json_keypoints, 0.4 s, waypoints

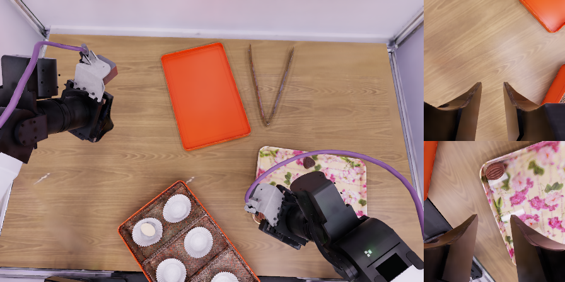R 189 -155 128, 19 38 -90, 91 -41 2, 43. L 381 244 197, 50 -28 -82, -49 -87 -1, 29. Camera 171 3 752, 29 1 -96, 3 -100 0
{"right": {"points": [165.4, -200.6, 236.8, 160.0, -141.9, 127.7, 217.2, -167.7, 129.0]}, "left": {"points": [321.0, 277.4, 295.4, 369.3, 223.0, 196.9, 393.1, 265.7, 197.1]}}

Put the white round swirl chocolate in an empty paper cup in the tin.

{"right": {"points": [177.2, -362.1, 187.5, 162.8, -304.6, 78.5, 223.2, -322.9, 79.1]}, "left": {"points": [320.8, 277.4, 295.5, 369.4, 223.5, 197.0, 392.8, 265.2, 197.3]}}
